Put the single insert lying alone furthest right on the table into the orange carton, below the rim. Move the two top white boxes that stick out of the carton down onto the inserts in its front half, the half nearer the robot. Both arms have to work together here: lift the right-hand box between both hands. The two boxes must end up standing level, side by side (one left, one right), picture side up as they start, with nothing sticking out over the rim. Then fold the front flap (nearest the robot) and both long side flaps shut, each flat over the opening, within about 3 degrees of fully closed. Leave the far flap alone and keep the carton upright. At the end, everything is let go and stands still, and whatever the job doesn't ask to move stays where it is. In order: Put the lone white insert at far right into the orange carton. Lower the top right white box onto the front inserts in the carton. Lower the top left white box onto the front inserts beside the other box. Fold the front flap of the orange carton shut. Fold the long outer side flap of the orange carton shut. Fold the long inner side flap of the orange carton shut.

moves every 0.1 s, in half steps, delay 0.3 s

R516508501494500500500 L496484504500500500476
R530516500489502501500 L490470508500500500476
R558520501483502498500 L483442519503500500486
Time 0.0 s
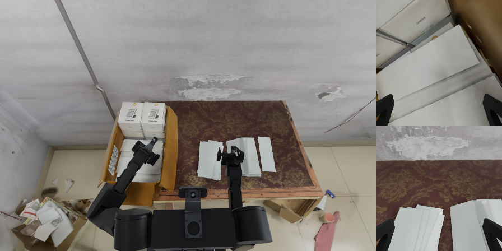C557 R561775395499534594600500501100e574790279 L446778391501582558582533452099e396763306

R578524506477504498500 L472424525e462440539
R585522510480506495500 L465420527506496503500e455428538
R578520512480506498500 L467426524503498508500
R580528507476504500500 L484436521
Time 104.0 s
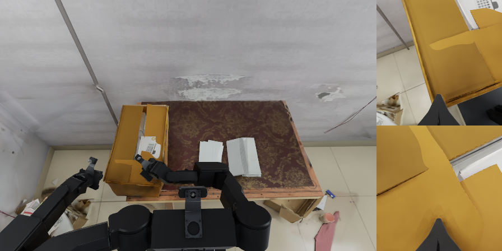C557 R445770361446577533552499585000e544751355 L399751347523576560593500464000e372672255

R555478487
R547484484
R543480491e534454525
R537484495e530444530
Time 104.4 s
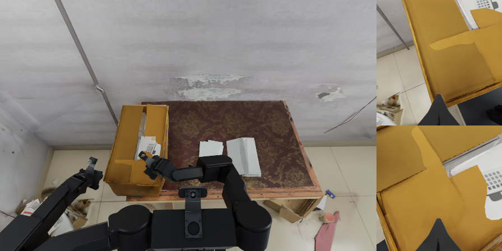C557 R451759359445577533552500586000e547743361 L399751347523576560593500464000e372672255

R534488498506498497500
R525498493
R524506492e516474512
R524506495e516464515
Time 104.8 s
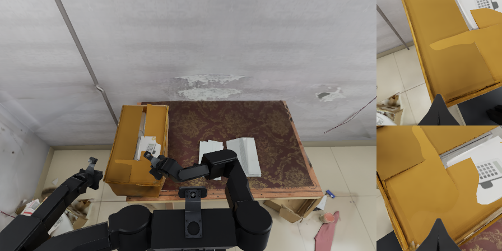C557 R458754357444576534551500586000e552736365 L399751347523576560593500464000e372672255

R527498500504500496500
R524500497
R522506493
R520506496e513472509
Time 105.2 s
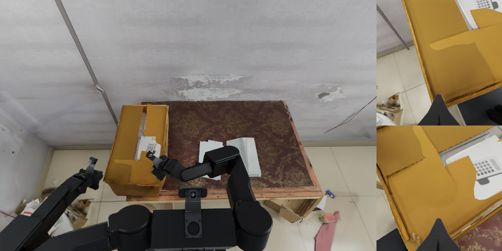C557 R460752357444576534552500586000e554731367 L399751347523576560593500464000e372672255

R516506501e510472509
R513506504504498496500
R511512502
R513514501
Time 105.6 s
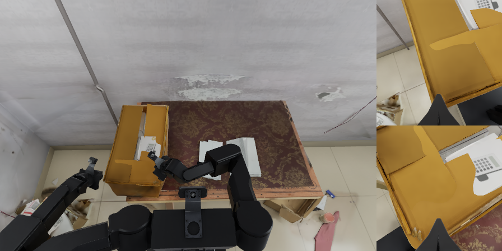C557 R462752355444577532551501586000e555729368 L399751347523576560593500464000e372672255

R513514501
R507512498
R503506497
R503504497
